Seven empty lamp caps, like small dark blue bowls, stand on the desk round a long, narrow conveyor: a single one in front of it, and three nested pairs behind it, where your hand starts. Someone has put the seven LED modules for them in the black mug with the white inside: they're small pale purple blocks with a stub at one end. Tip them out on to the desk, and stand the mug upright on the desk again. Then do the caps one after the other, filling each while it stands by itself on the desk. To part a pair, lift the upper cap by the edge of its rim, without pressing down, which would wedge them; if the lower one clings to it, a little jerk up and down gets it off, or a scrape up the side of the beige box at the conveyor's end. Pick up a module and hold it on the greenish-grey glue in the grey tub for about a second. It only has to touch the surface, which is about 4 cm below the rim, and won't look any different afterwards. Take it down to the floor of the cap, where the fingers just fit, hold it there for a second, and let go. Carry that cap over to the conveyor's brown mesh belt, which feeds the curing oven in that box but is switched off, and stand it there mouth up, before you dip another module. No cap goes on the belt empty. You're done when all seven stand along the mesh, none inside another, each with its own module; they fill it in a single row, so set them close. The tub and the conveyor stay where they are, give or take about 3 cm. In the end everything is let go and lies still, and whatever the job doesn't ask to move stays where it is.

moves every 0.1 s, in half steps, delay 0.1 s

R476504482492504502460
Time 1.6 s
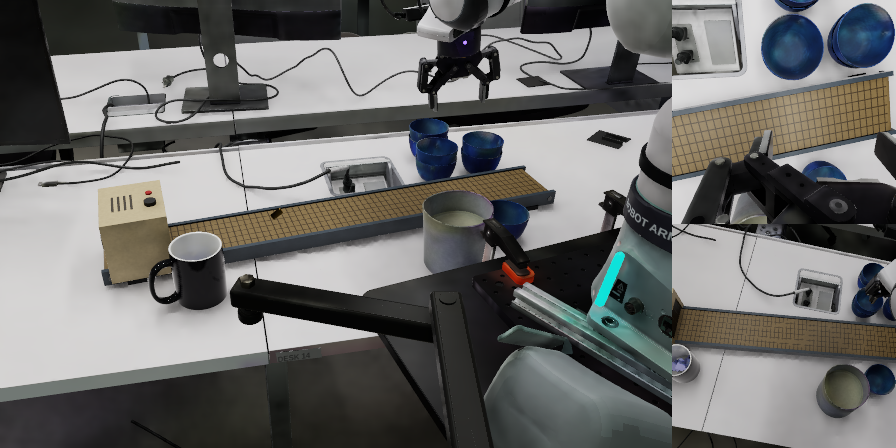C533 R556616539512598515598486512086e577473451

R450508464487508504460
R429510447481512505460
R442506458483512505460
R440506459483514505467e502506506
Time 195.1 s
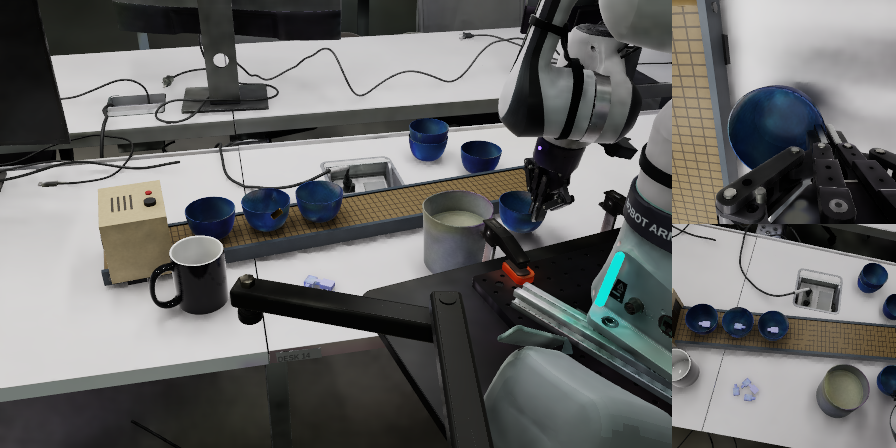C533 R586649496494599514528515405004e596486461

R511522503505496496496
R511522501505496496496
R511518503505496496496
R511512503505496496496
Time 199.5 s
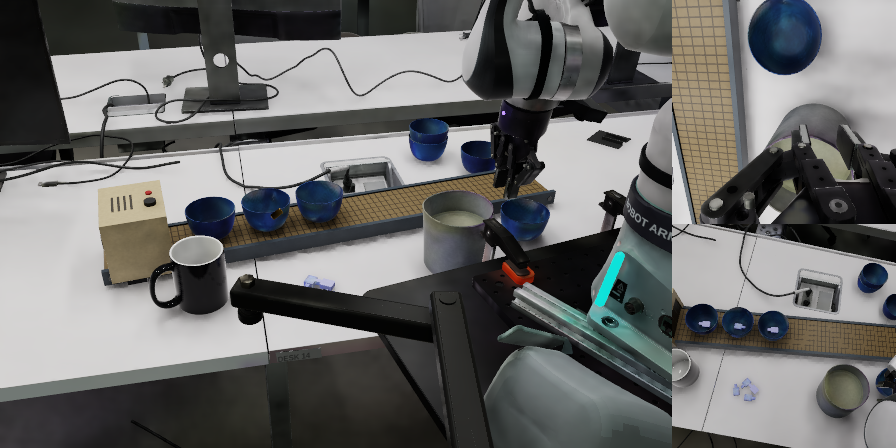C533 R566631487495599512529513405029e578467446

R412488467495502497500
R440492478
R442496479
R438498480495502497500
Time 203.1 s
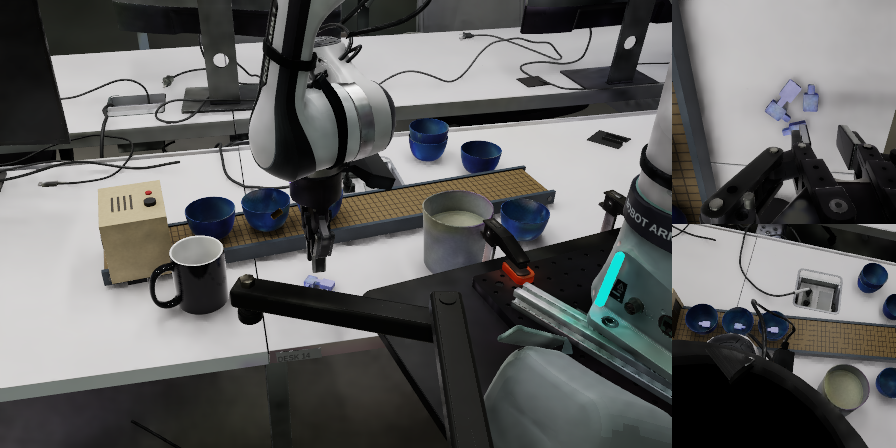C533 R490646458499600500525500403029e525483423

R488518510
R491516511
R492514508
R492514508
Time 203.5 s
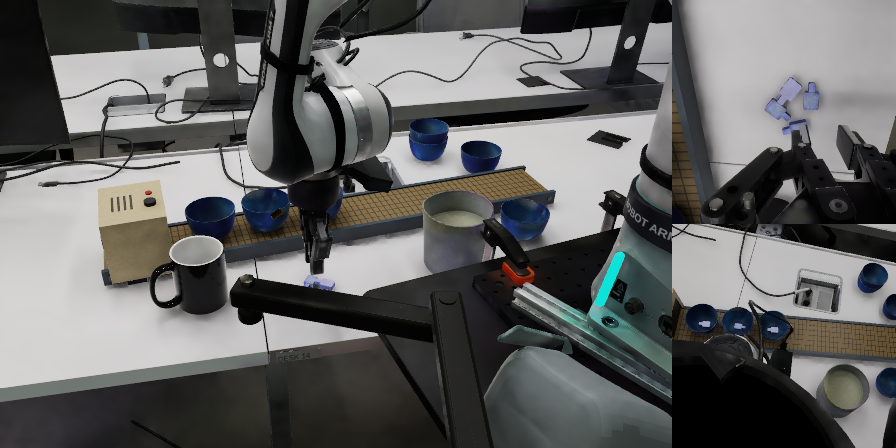C533 R489647458499600500525501403029e525484423

R492512508
R495510505
R497506503
hold
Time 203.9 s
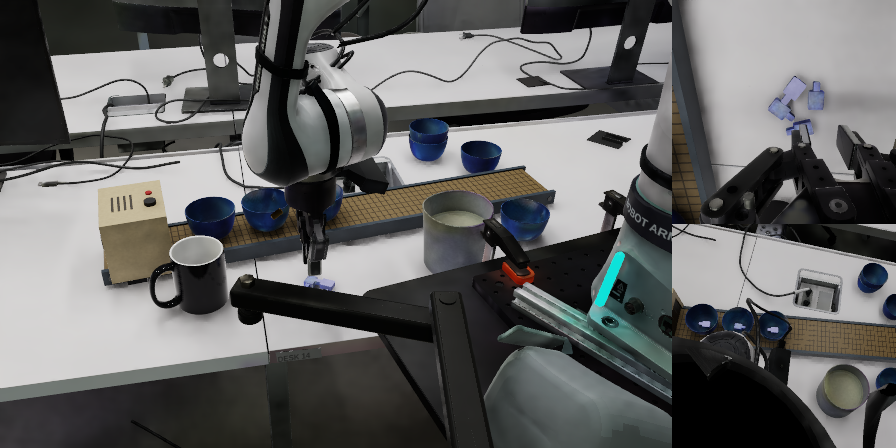C533 R488649459500600500525500403029e523486422

hold
hold
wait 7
R531504506500498500494
R558510513500498500494
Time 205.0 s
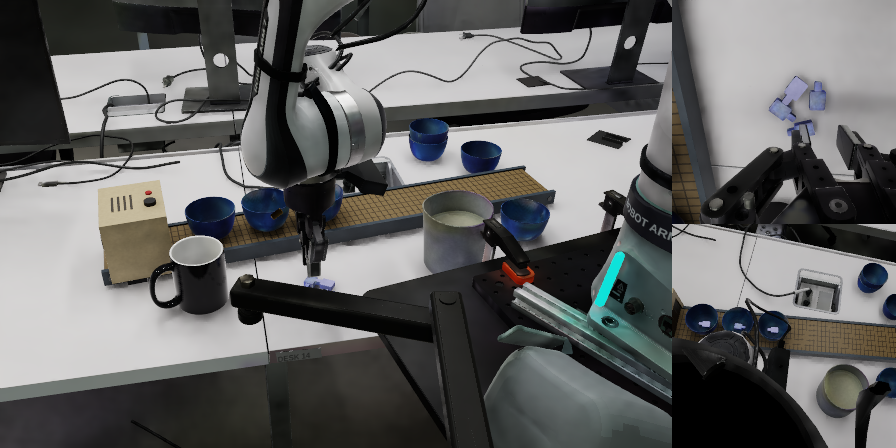C533 R488649459500600500525500403029e523486422

R569512516
R569516518
R558516515
R541522507501498504500
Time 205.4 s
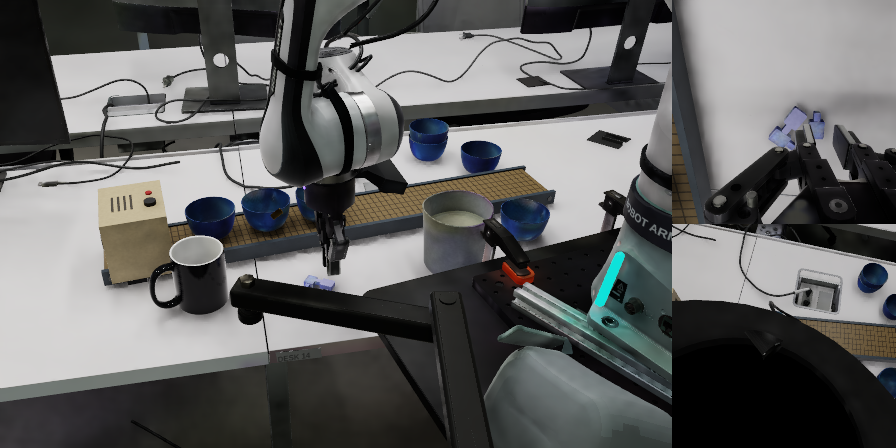C533 R497651462502600499525499403023e525486427

R528528503
R515536500
R508540498
R502540499
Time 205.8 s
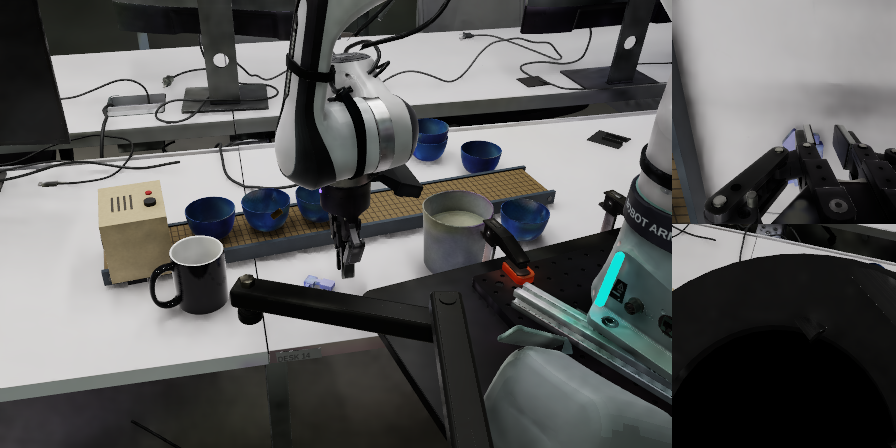C533 R502653463501600499526498403023e527488431

R496538501
R491536507
R490534507
R490532509
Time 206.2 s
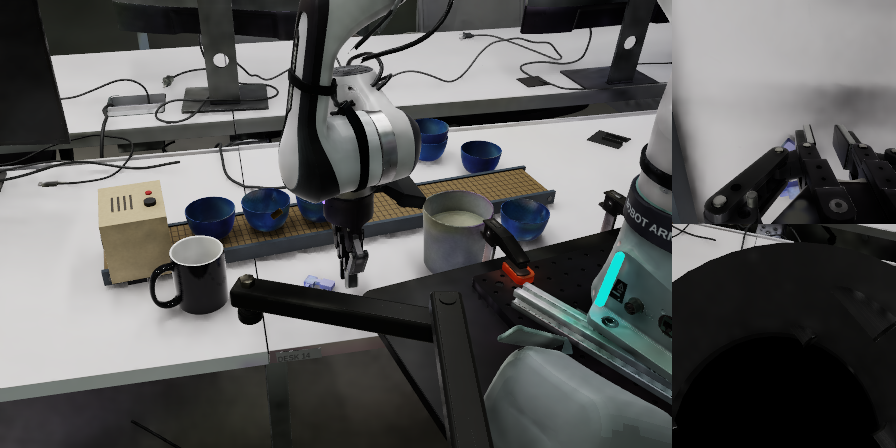C533 R503657461502600499526498403023e526491433

R490532509
R492528508
R491522507
R491516507
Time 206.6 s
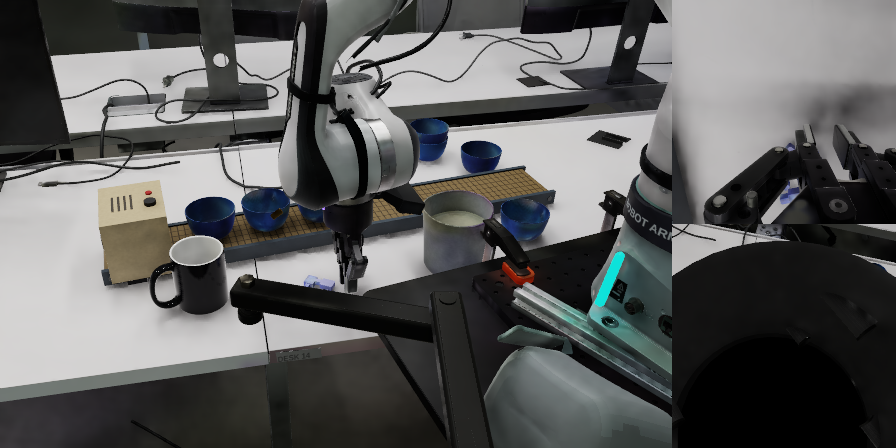C533 R503660462502600499526498403023e525493434

R491514507
R491512507
R491512507
R493510506
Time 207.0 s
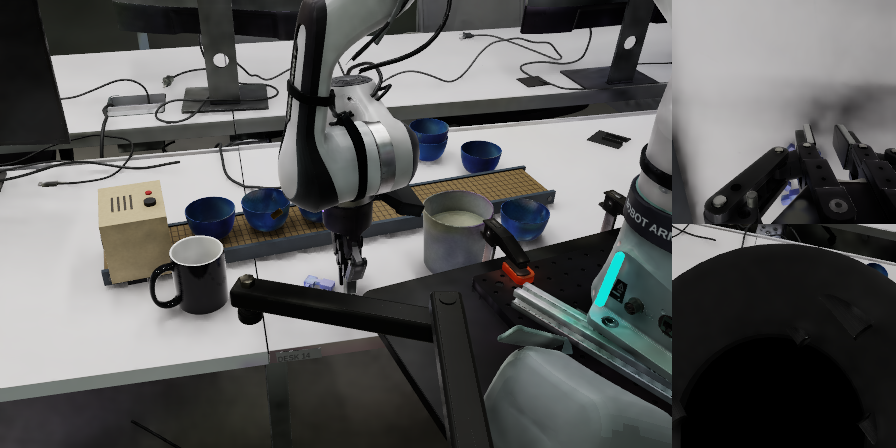C533 R502661462501600499526499403023e525494435

R497508503
R499504502
hold
hold
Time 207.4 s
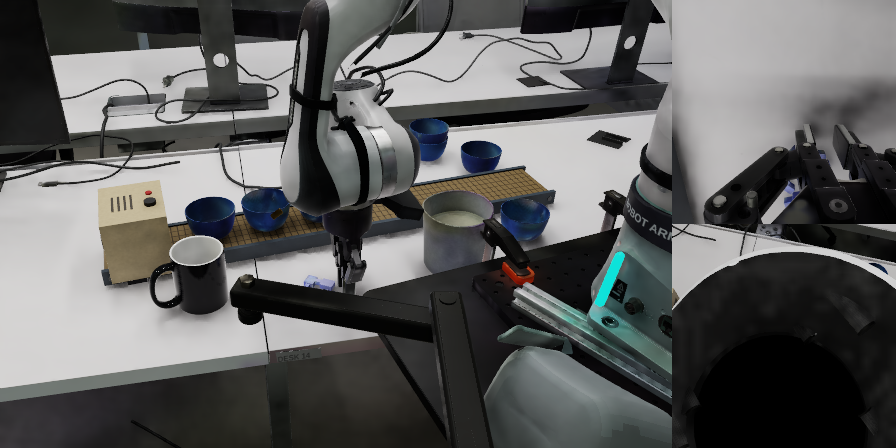C533 R502662463500600500526500404023e526496436

hold
R488500495
R477502492
R470502490
R470502488
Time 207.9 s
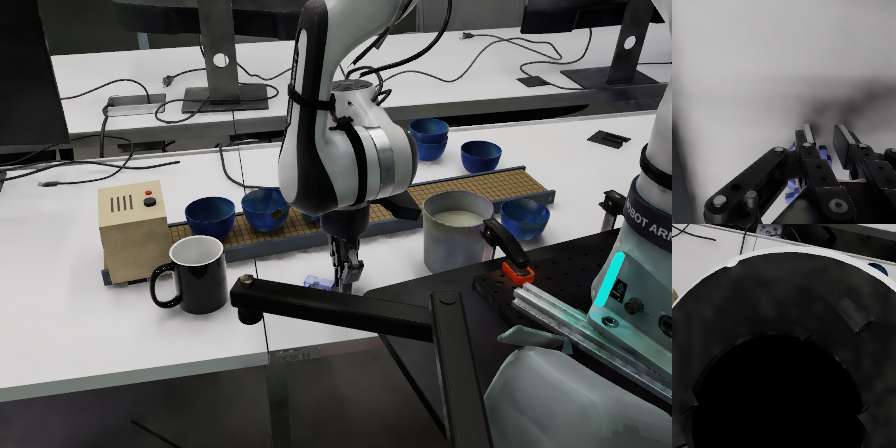C533 R501662463499600500527500404023e526496436

R473502487
R482502488
R487502491498504494500
R490502493498504494500
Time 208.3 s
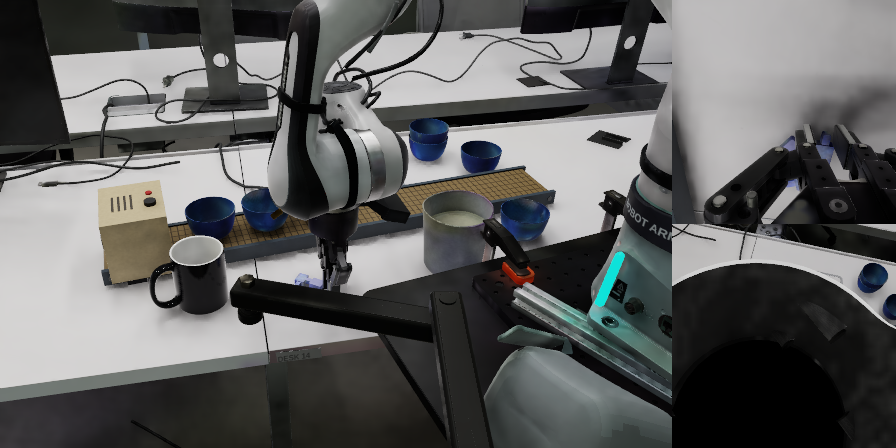C533 R496662461498600500528501404023e524497434

R488502493498504494500
R485502492499504496500
R490502493499504496500
R496502495499506496500
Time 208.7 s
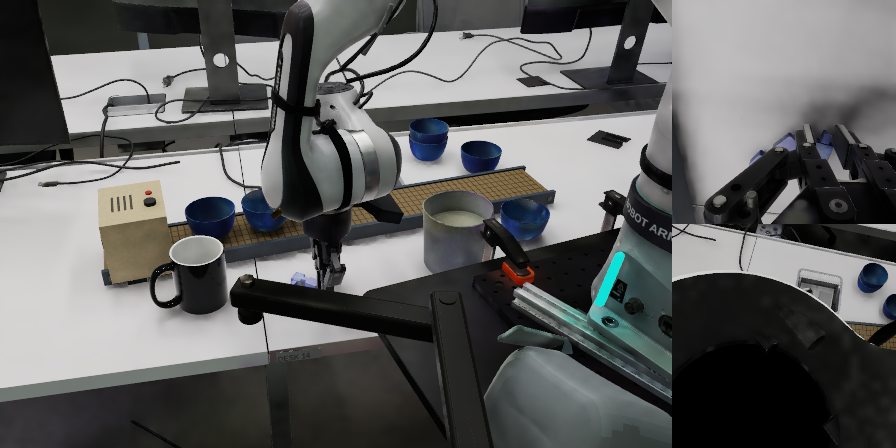C533 R493662461498600500529501404023e523497433

R501502498498506494500
R503502497498506494500
R503500497499504496500
R503500495499504496500
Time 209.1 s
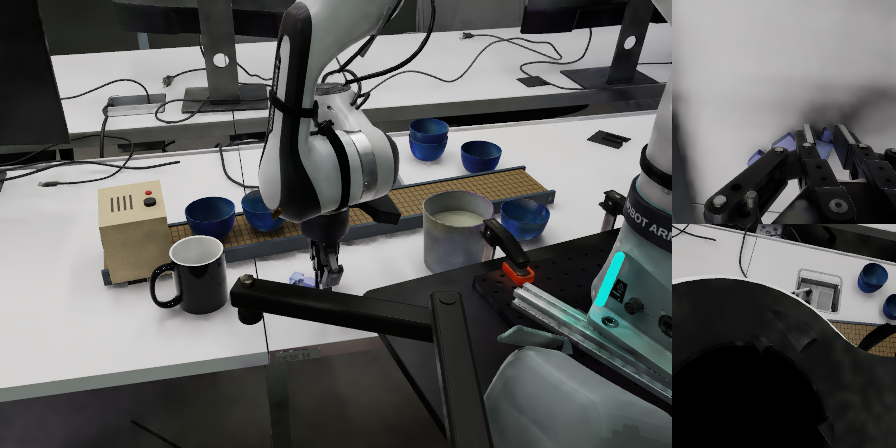C533 R493663461498600500528501404023e522497432

R503500495
hold
hold
hold
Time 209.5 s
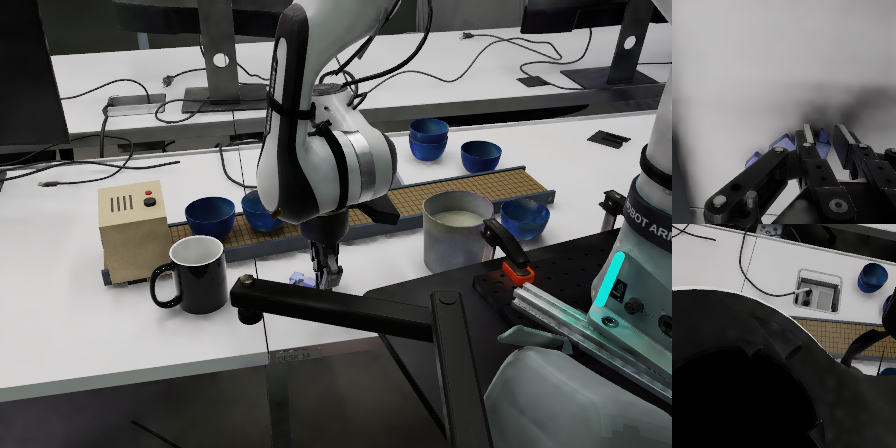C533 R493663460500600500527500404023e521497431

hold
R501472502500500500506
R500444500500500500506
R488418495498500501505
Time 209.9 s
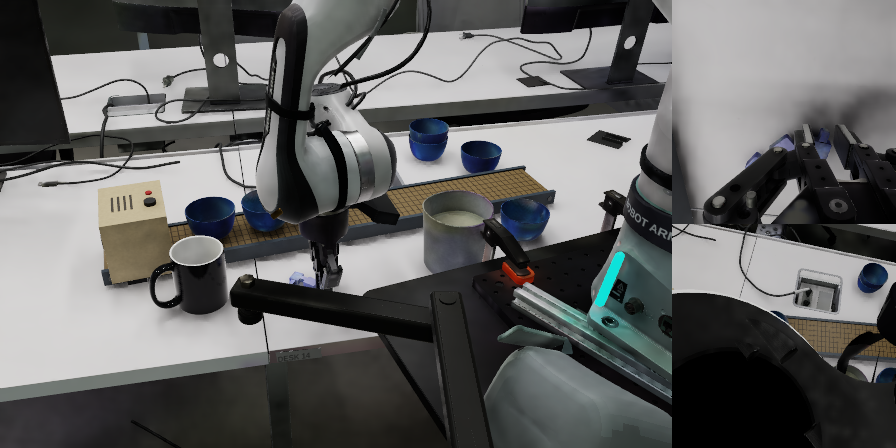C533 R493662460500600500526500404027e521496429

R480396487
R487412483
R499436482
R514462482
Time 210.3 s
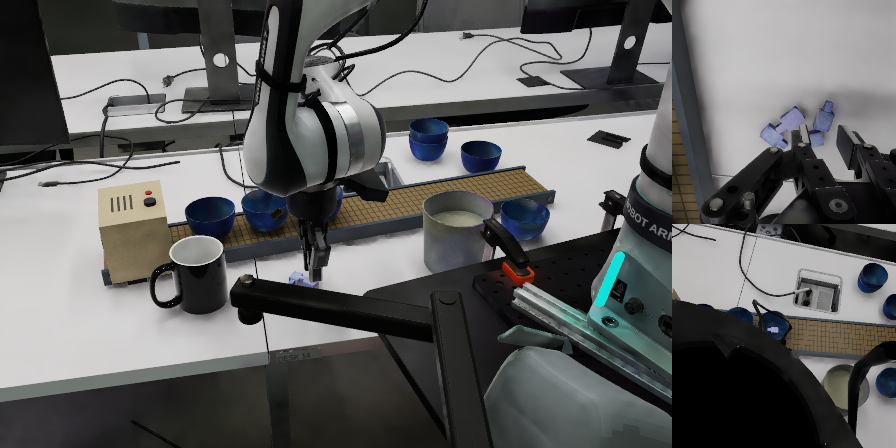C533 R488653461499600500526500404029e522490425

R521480488
R522488490
R515488494
R505488496
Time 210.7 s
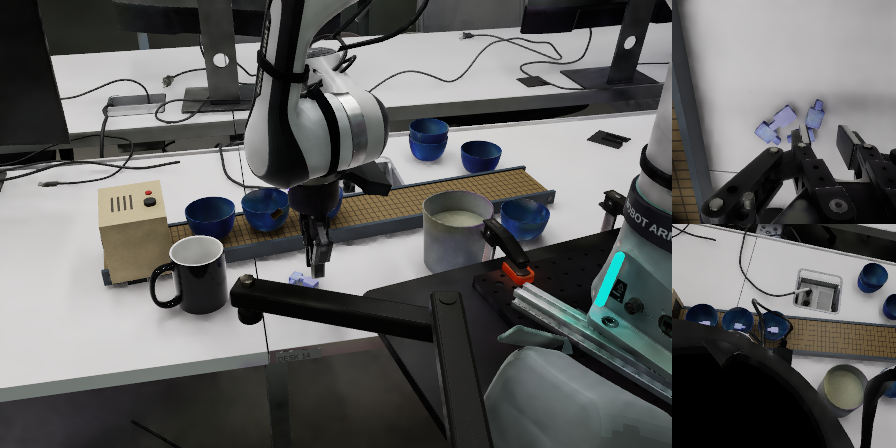C533 R490651460501600499526499403029e523487424

R498490499
R496494501
hold
hold
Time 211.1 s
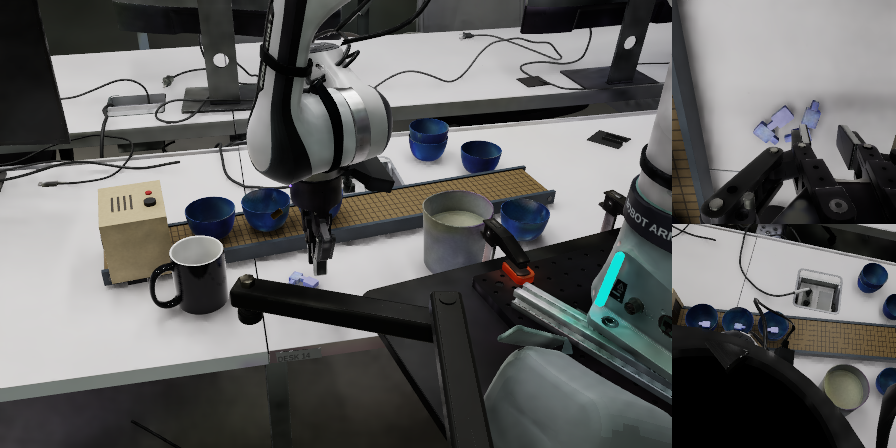C533 R491649459500600499526499403029e524485423

R498504501
R498504501
R498504501
R498504501
R498504501
R498504501
hold
R499504502
R501504502
R501504502
R480504504502488499500
R457504504502474499500
R443504506502466499500
R440504507500464500500
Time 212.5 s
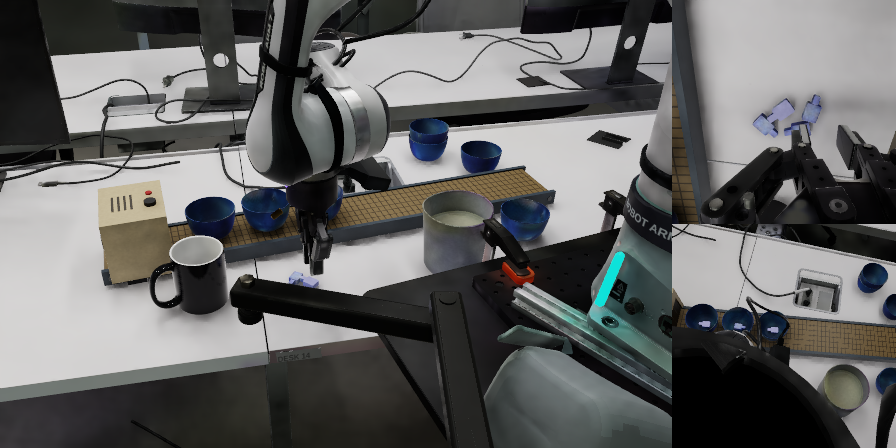C533 R488648459500600500533500405029e524485423

R446506509499468498500
R465508510499476498500
R472508512499480496500
R476508509499482496500
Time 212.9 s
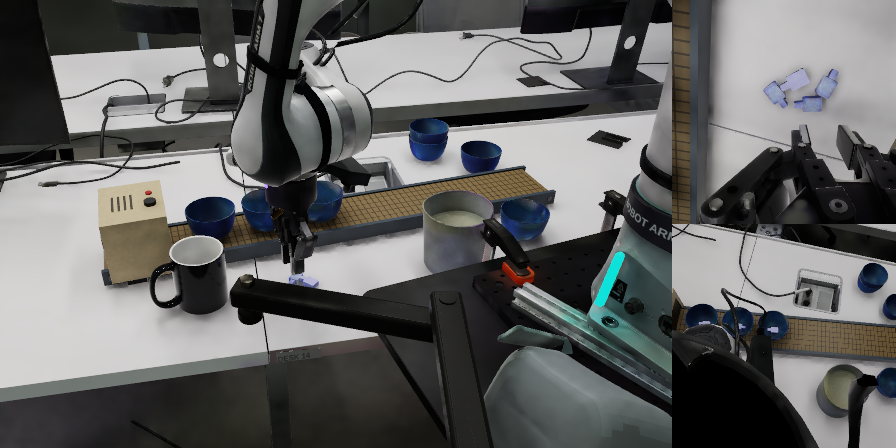C533 R481648459499600500546501411029e523486422

R476508509499482496500
R475506507499482496500
R475506507499484496500
R475506507499484496500
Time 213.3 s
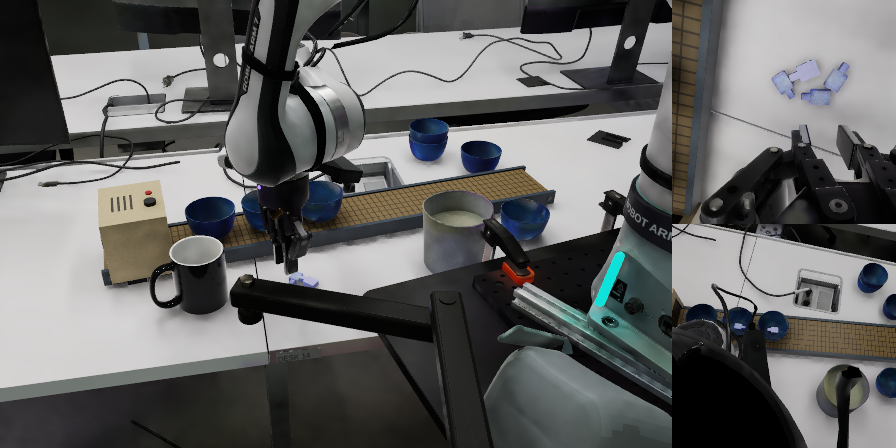C533 R478648459499600500552501415029e522487422

R479506508499486496500
R485506506499490496500
R491506507499492496500
R493506506499494496500
